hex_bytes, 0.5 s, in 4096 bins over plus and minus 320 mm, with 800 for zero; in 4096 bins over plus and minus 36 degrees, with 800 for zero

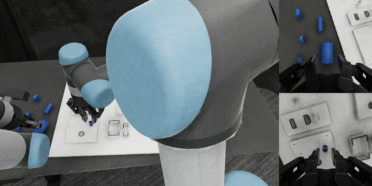R -178 666 491, 0 100 0, 98 0 -22, 26. L -369 651 452, 10 91 41, 98 0 -22, 44. Camera 726, 0 74 68, 100 0 0

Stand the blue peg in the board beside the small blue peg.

8E98CB7EA800800800B0F8008008008008008007C5
